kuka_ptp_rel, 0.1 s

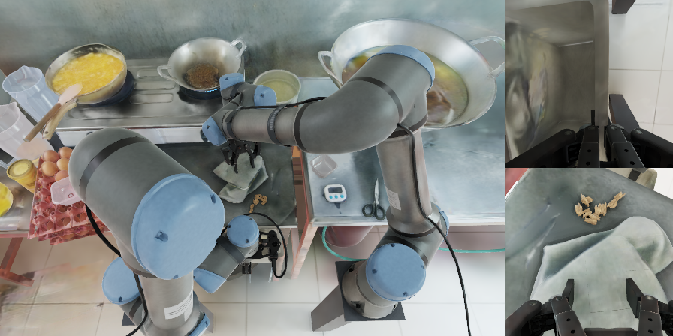R joints -43 -121 -95 -78 106 -163, 404 48 42, -46 -8 -88, -40 91 12, 58. L joints -131 -106 -159 -2 93 48, 119 42 -62, 7 0 -100, -100 -1 -7, 5. Camera -166 3 930, 54 2 -84, -1 -100 -3

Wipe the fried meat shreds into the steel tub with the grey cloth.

R: PTP_REL {A1 -0.95, A2 0.57, A3 -1.11, A4 1.05, A5 0.79, A6 2.29}
R: GRIP(58.2)
L: GRIP(0.3)
